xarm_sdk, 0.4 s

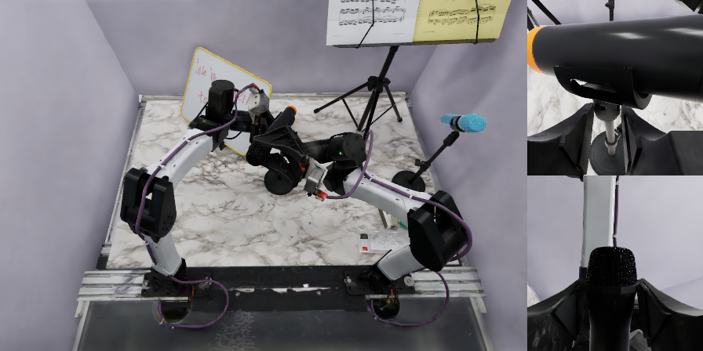R 222 49 385, -32 92 23, 20 -17 97, 50. L 357 -15 271, -6 -99 -13, -100 6 2, 27. Camera -165 35 949, 50 0 -87, -1 -100 -1
right.set_servo_cartesian([222.3, 48.6, 385.1, 76.9, -7.6, -158.8])
right.set_gripper_position(501)
left.set_servo_cartesian([356.9, -14.8, 271.0, 171.6, -82.5, -85.2])
left.set_gripper_position(270)

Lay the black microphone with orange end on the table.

right.set_servo_cartesian([184.9, 75.6, 398.1, 76.5, -11.8, -166.9])
right.set_gripper_position(89)
left.set_servo_cartesian([351.8, -11.2, 241.6, 143.5, -76.8, -56.5])
left.set_gripper_position(0)
